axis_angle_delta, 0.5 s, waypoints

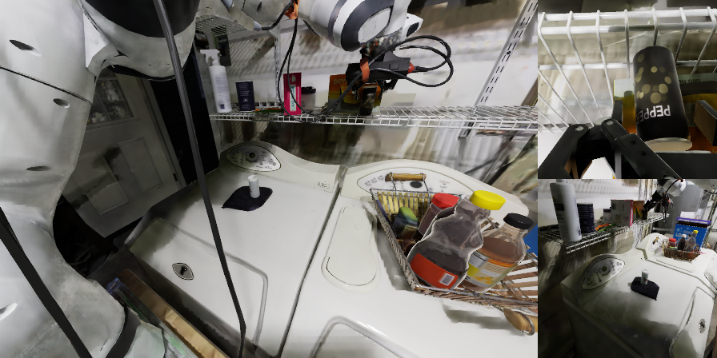R 795 -304 365, 62 1 -79, -1 100 0, 68. Camera 62 -322 441, 74 44 -51, 48 -87 -6

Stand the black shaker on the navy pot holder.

rotation: -0.81 0.58 0.02 0.4; gripper: 2.8
